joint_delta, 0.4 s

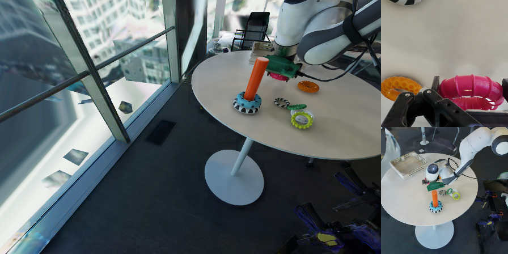R joints -19 41 7 -97 -53 141 101, 686 -230 51, 12 -48 -87, 96 27 -1, 82. Camera 356 454 378, 59 -37 -72, -52 -85 1

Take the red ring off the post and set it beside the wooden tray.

R519555478536474519534461
